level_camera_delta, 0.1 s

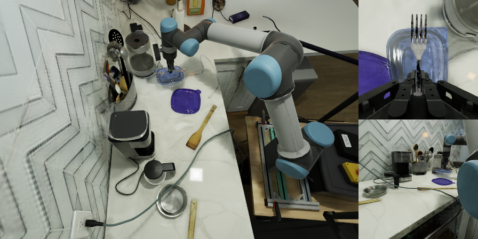R -42 848 759, 0 100 0, -22 0 98, 7. Camera 962, 1 89 46, 100 -1 0

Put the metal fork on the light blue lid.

R500512501499500499493
